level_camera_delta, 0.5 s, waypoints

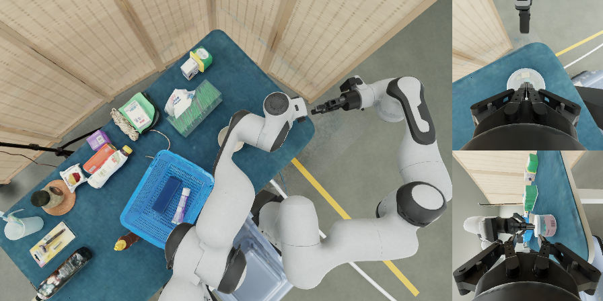R 374 888 259, -96 13 -25, 13 99 2, 50. L 238 921 217, 29 95 7, 25 -1 -97, 1. Camera 1016, 0 99 10, 100 0 0

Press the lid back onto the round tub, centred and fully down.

R503499499501500500499 L501535503501501500499
